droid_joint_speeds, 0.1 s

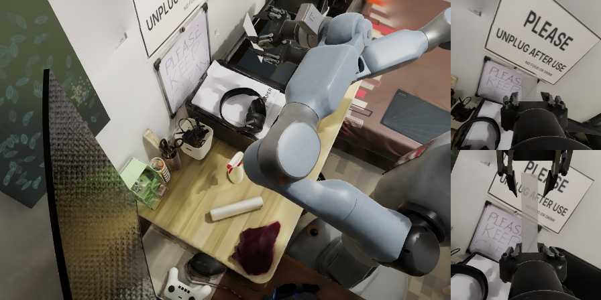R joints -146 -50 109 108 73 -14 46, 679 -9 407, 94 34 -8, 34 -82 47, 39. L joints 115 67 -110 -97 -151 -27 -79, 648 41 518, 89 12 -43, 34 -82 47, 61. Camera 145 566 1141, 35 -30 -89, -65 -76 -1

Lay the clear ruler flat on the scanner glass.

[0.00, 0.00, 0.00, 0.00, 0.00, 0.00, 0.00, 0.76, -0.31, -0.15, -0.04, -0.54, -0.06, 0.12, -0.27, 0.40]
